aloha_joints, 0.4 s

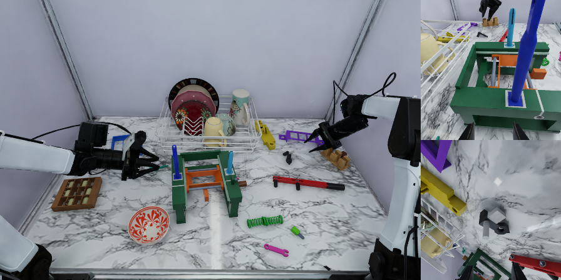R joints -10 125 99 -56 -38 47, 458 -373 91, 21 60 -77, -74 -41 -53, 34. L joints -15 90 39 15 57 32, 304 173 146, 21 -92 -33, -97 -22 -1, 36. Camera -186 11 652, 77 -1 -64, 0 -100 2
[-0.269, 1.566, 0.674, 0.258, 0.990, 0.553, 0.39, -0.176, 2.189, 1.734, -0.983, -0.669, 0.814, 0.36]

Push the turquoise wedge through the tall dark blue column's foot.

[-0.146, 1.739, 0.816, 0.052, 0.908, 0.751, 0.39, -0.176, 2.189, 1.734, -0.983, -0.669, 0.814, 0.37]
